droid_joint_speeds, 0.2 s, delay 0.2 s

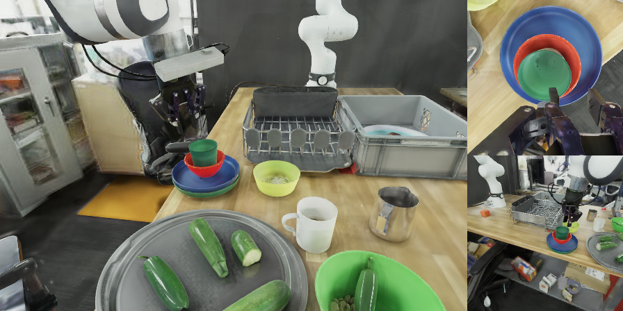R joints 6 22 14 -120 -12 148 -58, 583 205 171, 12 0 -99, -99 8 -12, 36. Camera 291 -353 408, 54 70 -46, 77 -63 -5

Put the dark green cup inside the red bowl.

[0.00, -0.01, 0.00, 0.00, 0.00, 0.00, 0.00, 0.60]
